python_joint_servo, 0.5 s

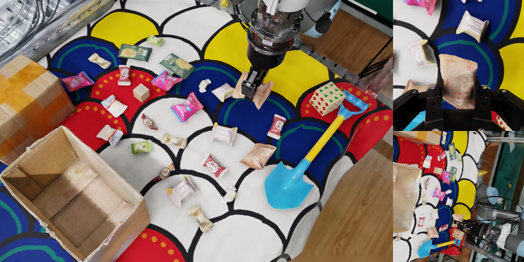R joints 9 -110 117 -97 -91 94, 317 165 121, -1 0 -100, -99 -12 1, 43. Camera 784 327 744, -41 -28 -87, -62 79 4
arm.servo_j([0.166, -1.912, 2.038, -1.685, -1.582, 1.646])
arm.gripper.move(0.043)

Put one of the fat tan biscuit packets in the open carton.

arm.servo_j([0.165, -1.918, 2.025, -1.672, -1.581, 1.644])
